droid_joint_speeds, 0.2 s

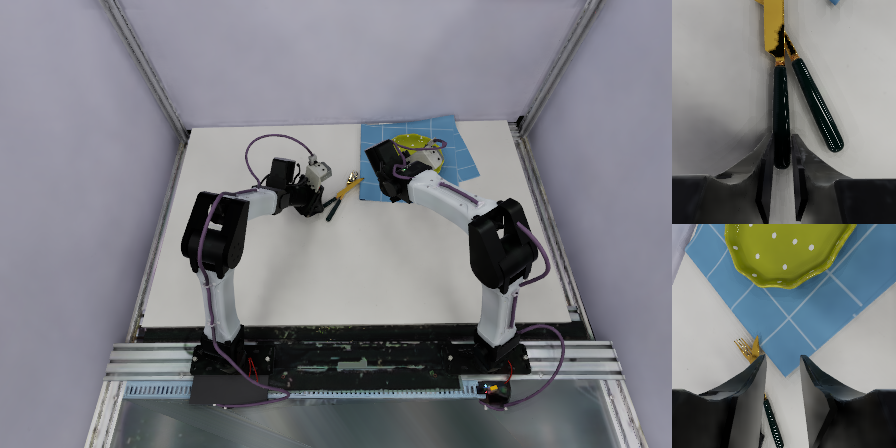R joints 32 112 87 -30 39 79, 459 -105 129, 72 -28 -64, -66 -58 -48, 29. L joints -15 118 69 0 31 23, 439 104 20, 40 -65 -64, -79 -60 11, 14. Camera -162 26 955, 50 3 -87, 0 -100 -3

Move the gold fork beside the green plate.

[0.12, 0.04, 0.08, -0.12, 0.05, 0.11, 0.67, 0.00, 0.00, 0.00, 0.00, 0.02, -0.02, 1.00]
